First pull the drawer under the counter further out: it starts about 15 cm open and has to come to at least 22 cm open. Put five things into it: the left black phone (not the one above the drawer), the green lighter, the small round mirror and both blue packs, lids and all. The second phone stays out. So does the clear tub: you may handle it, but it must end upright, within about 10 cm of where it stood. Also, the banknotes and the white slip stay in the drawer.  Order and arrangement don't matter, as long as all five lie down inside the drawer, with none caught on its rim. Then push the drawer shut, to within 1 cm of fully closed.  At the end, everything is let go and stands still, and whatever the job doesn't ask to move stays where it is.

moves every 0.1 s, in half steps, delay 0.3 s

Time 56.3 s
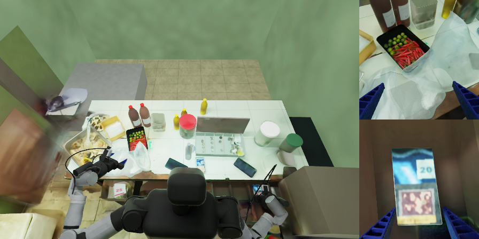C554 R646857322504588547600500490070e591779255 L400769369535559573591497459103e382732254

R500440496
R504424494
R504426494
R467428514498498498496
R430430532496496498500
R408432544496494498493
R408434542496494498495
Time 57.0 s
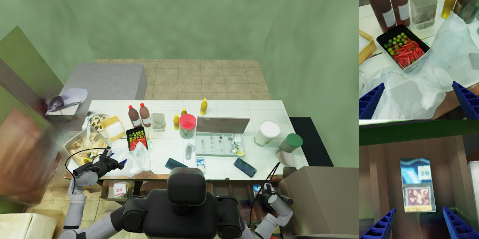C554 R645842322504589546599501490070e592776251 L400769369535559573591497459103e382732254

R408432542496494498493
R410432542496494498495
R448458527e520490507
R485486511e514488495
hold
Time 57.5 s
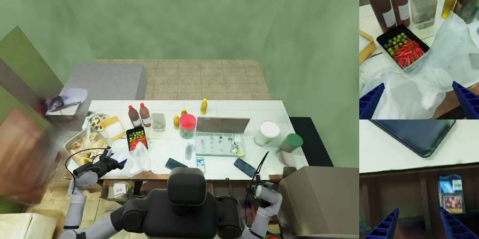C554 R623825331503591542600500493060e591777251 L400769369535559573591497459103e382732254

hold
hold
R494500504500500502500e500500502
R479502519502498504500e503504512
R458504541502496508500e506508526
R436504560503496512500e509512542
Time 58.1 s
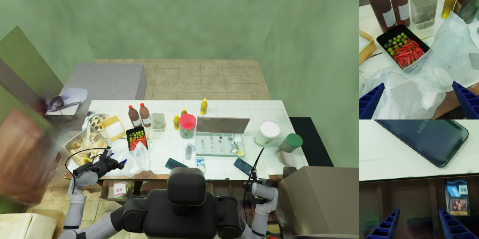C554 R619822334503591542600500494059e594776252 L400769369535559573591497459103e382732254

R416502573503494514500e511512553
R399500580503492514500e512512563
R385498583501490514500e510512573
R373492582501488514500e509508582
R366488574499486512500e509504588
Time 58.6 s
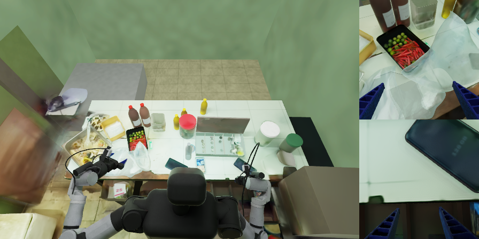C554 R603823347493590544600509497059e595778261 L400769369535559573591497459103e382732254

R364486564497486510500e508498592
R365486554496488506500e506492594
R372486540496488502500e504484592
R383486527496490498500e501478590
R399490518496492492500e497474590
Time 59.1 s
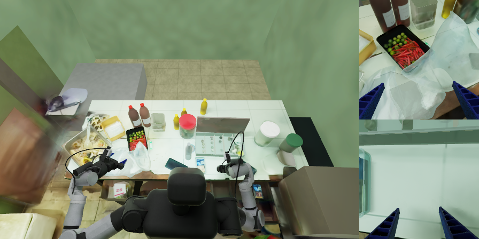C554 R570820365479589541598521506059e597778282 L400769369535559573591497459103e382732254

R415494511495492490500e495468586
R432498504497494488500e497464578
R450500501499498484500e496462570
R462502500499500484500e494462564
R478502499501502484500e493462555
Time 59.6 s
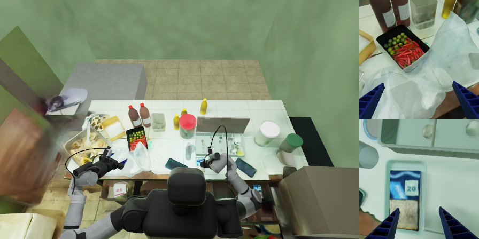C554 R544818371479591536598518511059e597772303 L400769369535559573591497459103e382732254

R490504501503504484500e495464544
R498502500503502486500e496468536
R502502502503502488500e498472528
R504502502504502492500e497480520
R504500502502502494500e499488512
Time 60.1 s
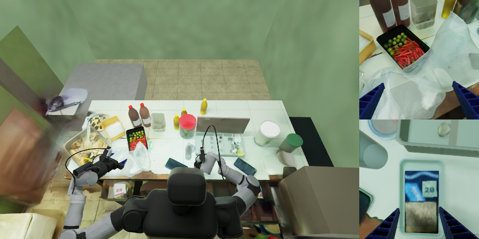C554 R537819370492593536600505508059e596763317 L400769369535559573591497459103e382732254

R502498504e498494506
hold
hold
hold
hold
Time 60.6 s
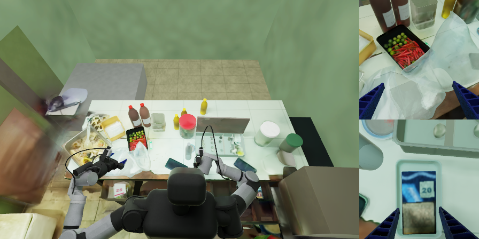C554 R538819370498593537600500507059e596759321 L400769369535559573591497459103e382732254

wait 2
R500504500
R500508500
R498510502500502500500
R498510502e504486508
R500508500500504502500e506482508
R504504502
R500506500
R500508500
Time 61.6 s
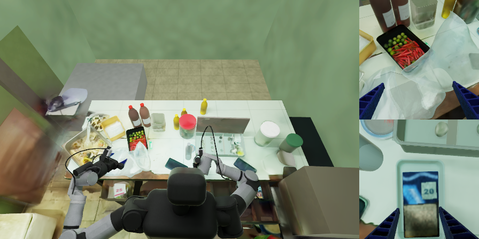C554 R537821371498593537600500505059e596759322 L400769369535559573591497459103e382732254

R500508500
R500508498e504488506
R500508500e502486508
R502508502
R502508500
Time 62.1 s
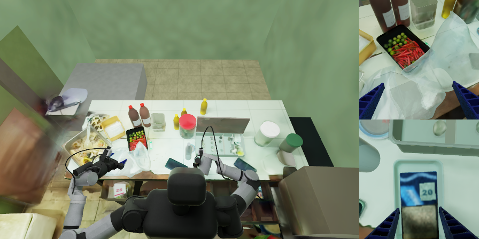C554 R537822371498593538600500504059e596758322 L400769369535559573591497459103e382732254

R500506500
R500504500
hold
hold
hold
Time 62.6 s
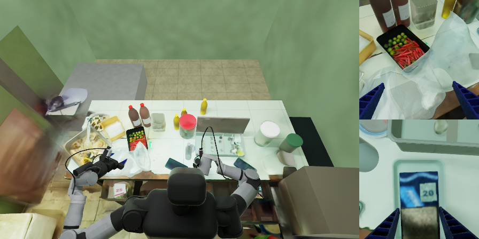C554 R537824371498593538600500504059e597757323 L400769369535559573591497459103e382732254

R500502498500500500483
R500502498500500500483
R500502500500500500486
R500502500500500500487
R500500498500500500487
R500500500
